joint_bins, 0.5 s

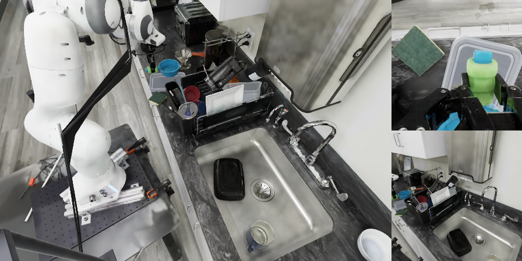R joints 33 25 14 -112 -6 136 63, 427 449 135, -1 1 -100, 24 97 1, 34. Camera 120 -489 841, 32 51 -80, 85 -53 0

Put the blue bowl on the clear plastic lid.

132 140 124 130 125 136 132 0
